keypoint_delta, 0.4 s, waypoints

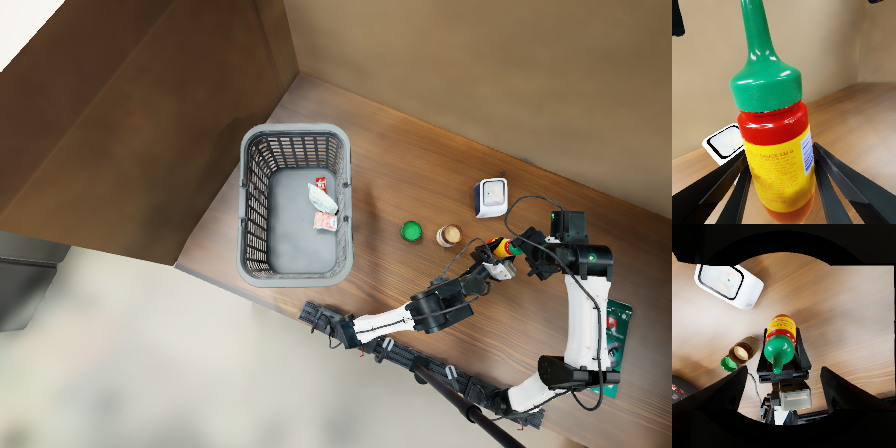R 513 976 106, 0 99 16, 63 12 -77, 83. L 514 1081 130, 76 -4 64, 63 24 -74, 59. Camera 1199, 0 98 19, 100 0 0

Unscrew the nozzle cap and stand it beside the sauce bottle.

R498527515497505493503498485 L499505498477491526529511467
